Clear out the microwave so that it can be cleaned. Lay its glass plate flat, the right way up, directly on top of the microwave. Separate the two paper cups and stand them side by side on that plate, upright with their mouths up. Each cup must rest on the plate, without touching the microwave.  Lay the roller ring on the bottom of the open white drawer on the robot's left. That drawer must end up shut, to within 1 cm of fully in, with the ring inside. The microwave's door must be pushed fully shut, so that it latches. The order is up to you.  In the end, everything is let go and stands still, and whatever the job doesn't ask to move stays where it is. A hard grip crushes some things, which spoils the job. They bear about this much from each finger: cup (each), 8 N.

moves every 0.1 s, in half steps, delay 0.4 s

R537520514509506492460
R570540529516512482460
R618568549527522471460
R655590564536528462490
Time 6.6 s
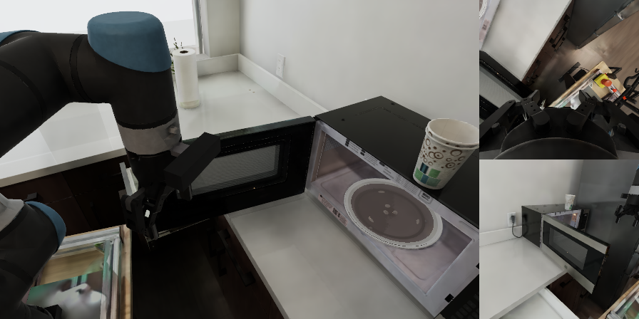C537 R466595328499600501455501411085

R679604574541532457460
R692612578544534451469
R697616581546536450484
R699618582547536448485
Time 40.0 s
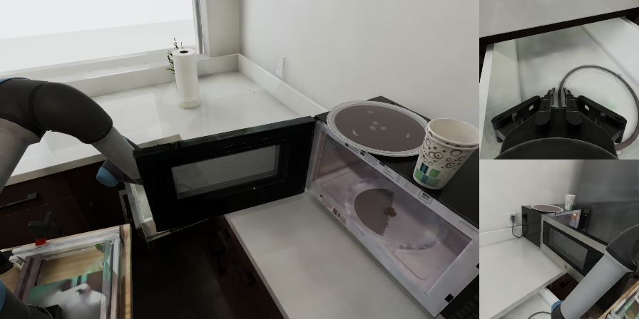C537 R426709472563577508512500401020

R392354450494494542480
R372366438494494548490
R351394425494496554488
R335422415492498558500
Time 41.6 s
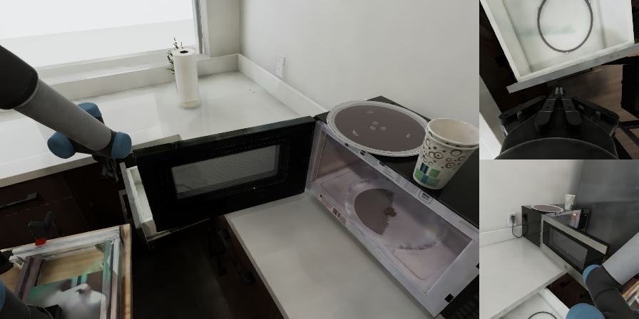C537 R376686447501600500515500401001

R615510558503500469499
R635508566506500458499
R648508573508500451499
R658506578509500444499
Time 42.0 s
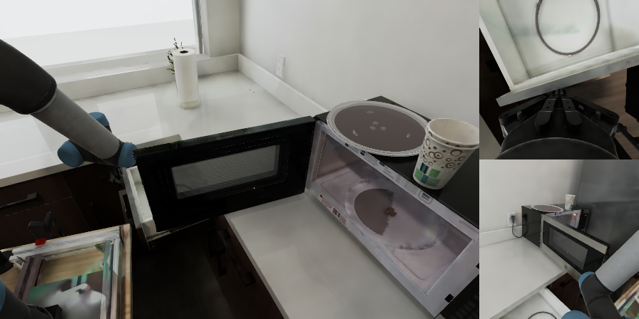C537 R382693450505600501515500401001

R660506581509500441499
R663506581509500441499
R663504581510502439499
R663504581510502439499
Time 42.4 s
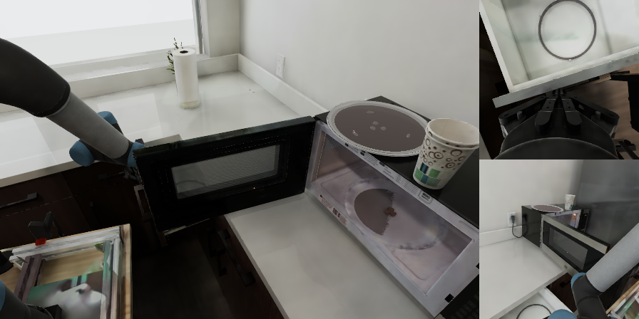C537 R398694458522598503516500401001

R658504578510502442499
R653504576509500444499
R628502565507500453499
R606502553506500463499
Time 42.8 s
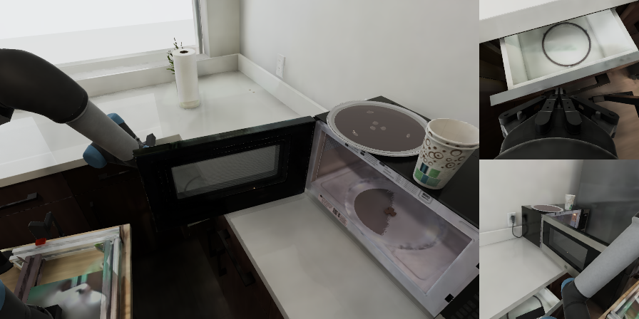C537 R417695468545589507516500401001

R582500540504500473499
R565500532503500480499
R544500522502500487499
R530500513501500493499
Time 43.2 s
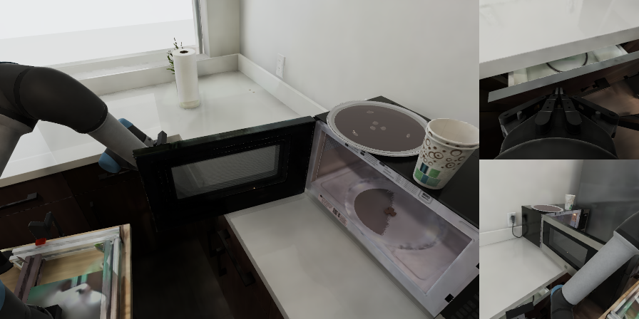C537 R435696476563577510516500401001

R515500507
R508498503
R504498501
hold
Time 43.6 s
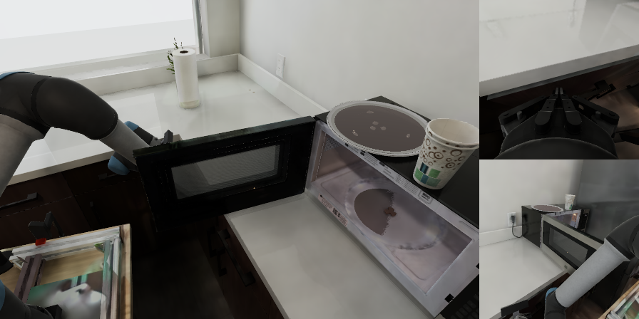C537 R442696480569572511516500401001

hold
R473482481
R444466466
R433424434500512497499
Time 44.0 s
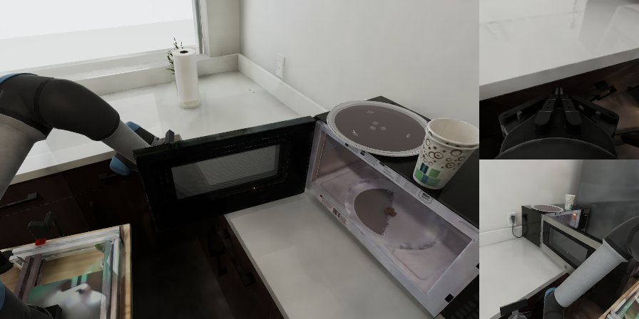C537 R442696480569571511516500401001

R429386413500522497499
R463348396499542496499
R498322387499556496499
R528304380500568494499
R548296377499574493499
R559290375499578493499
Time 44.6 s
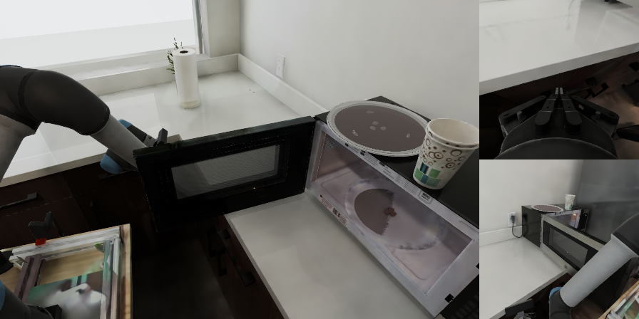C537 R436687472571571507510500400001

R565288375499580493499
R565288372499580493499
R565288369499578493499
R555304351499572493499
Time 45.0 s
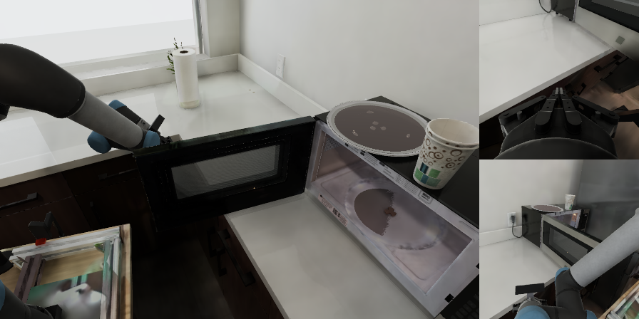C537 R440664458571569486481499402001

R545320335499566493499
R530348314499556493499
R519374299499546496499
R510402299499534496499
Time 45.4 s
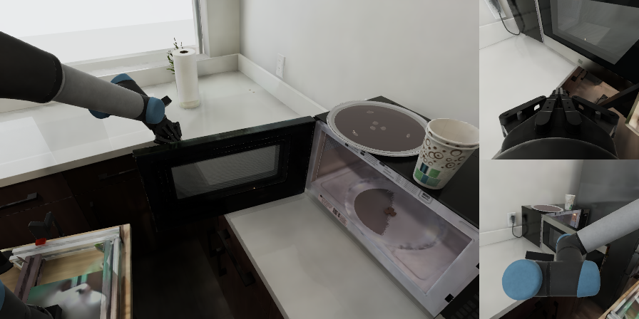C537 R448640443564567462450499413001

R506424303499526499499
R509450323499514499499
R513468342499506499499
R530482339500490500499
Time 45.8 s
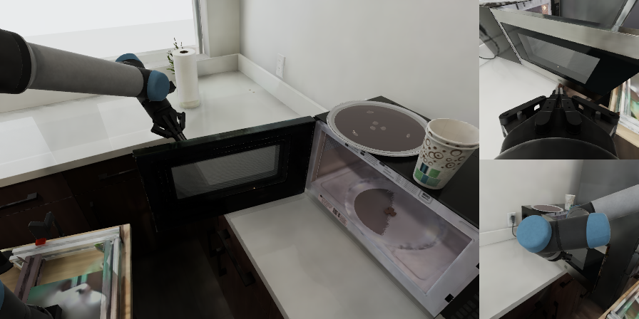C537 R452623421556565448432500427001

R545490329500476500499
R565494315500464500499
R580496304500456500499
R597496301499452499499
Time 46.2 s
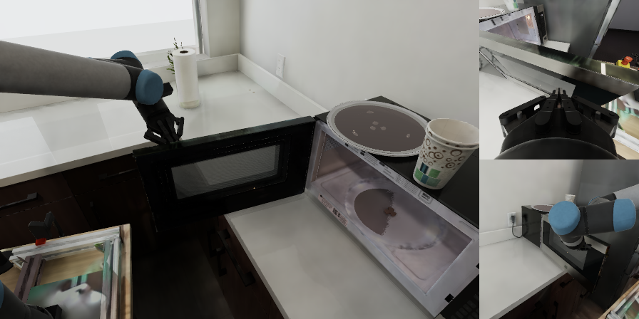C537 R454617401553564445428500431001

R609496303499450499499
R622496310500448497499
R633496319500448497499
R647494330499446496499
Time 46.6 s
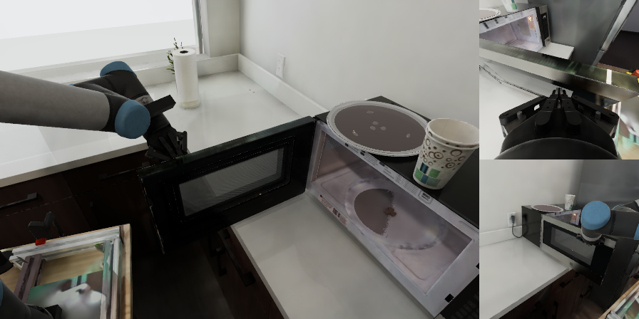C537 R464617379560565454439500420001

R658494342499446496499
R671492357499446496499
R681492370499446496499
R691496386497446497499
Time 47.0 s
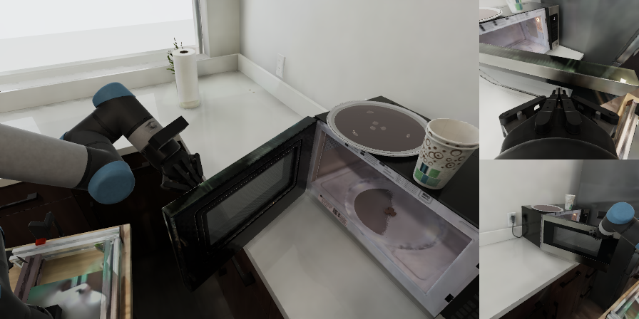C537 R480617357568566468457501410001

R698498399497446497499
R706498416499446499499
R713498428499448499499
R718498448501448499499
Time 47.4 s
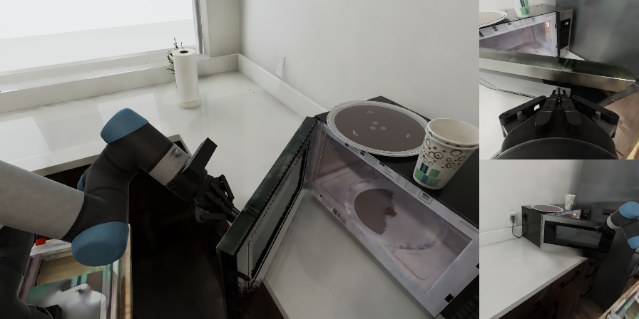C537 R501617341574565484478501402001

R721500462501448499499
R724500482501448499499
R723502496500446500499
R711502512500450500499
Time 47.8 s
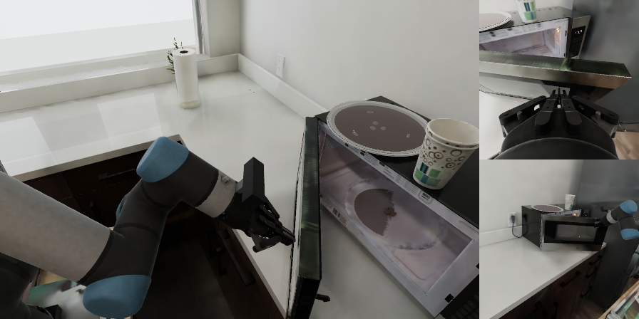C537 R527616331576565500500500400001

R699502523500452500499
R675502530500458500499
R655502535501462501499
R624502535501470501499
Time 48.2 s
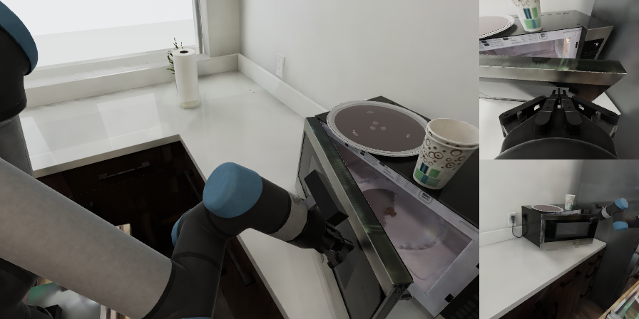C537 R554616329575564517522500402001

R597502533501476501499
R565502526501482501499
R538504522500488500499
R518504516500494500499
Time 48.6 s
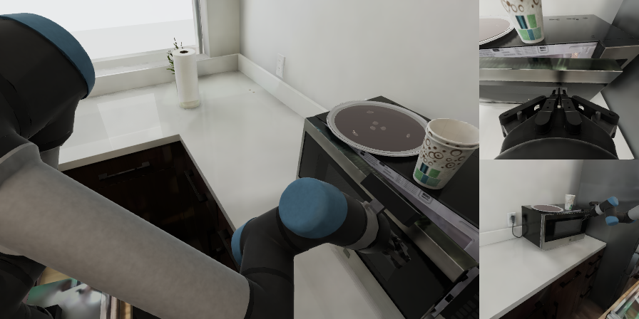C537 R575616332571564529538500407001

R508504511
R501504510
R500502508
R499502507
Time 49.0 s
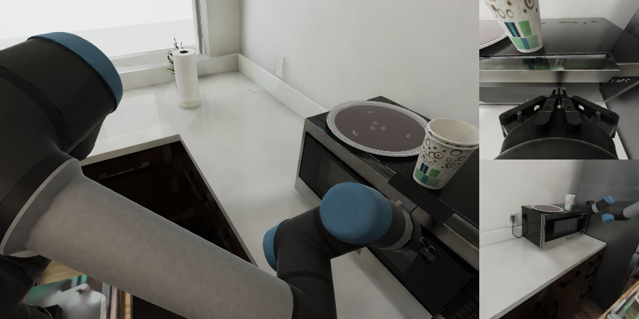C537 R583616334569564533544500410001

R497500506
R499500504
hold
hold
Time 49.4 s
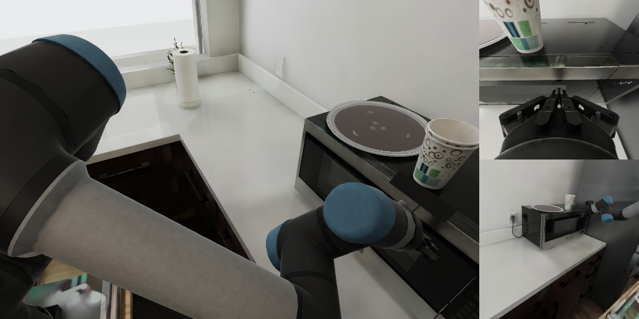C537 R583616335569564534544500410001

hold
hold
hold
R476480493
